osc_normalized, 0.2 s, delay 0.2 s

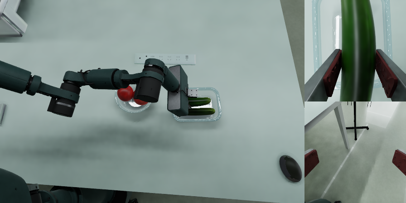R 319 -413 106, 78 1 -62, -1 -100 -2, 86. L 609 117 114, 36 -20 -91, -46 -89 1, 34. Camera 427 -43 762, 9 32 -94, 91 -42 -6

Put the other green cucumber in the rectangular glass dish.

[0.000, 0.000, 0.000, 0.000, 0.000, 0.000, -1.00, 0.080, 0.011, 0.023, -0.001, -0.006, 0.018, 0.52]
